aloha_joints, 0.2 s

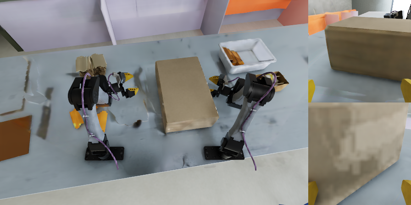R joints -20 128 45 66 -78 -14, 408 -285 62, 52 85 -6, 85 -52 -4, 92. L joints 2 117 39 74 72 3, 381 168 121, 35 -94 -2, -94 -35 1, 93. Camera -189 40 879, 50 1 -87, 0 -100 -1
[0.040, 2.042, 0.680, 1.288, 1.250, 0.058, 1.00, -0.348, 2.237, 0.787, 1.153, -1.363, -0.247, 0.99]

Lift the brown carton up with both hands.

[0.040, 2.042, 0.680, 1.288, 1.250, 0.058, 1.00, -0.210, 2.260, 0.813, 1.138, -1.447, -0.253, 1.00]
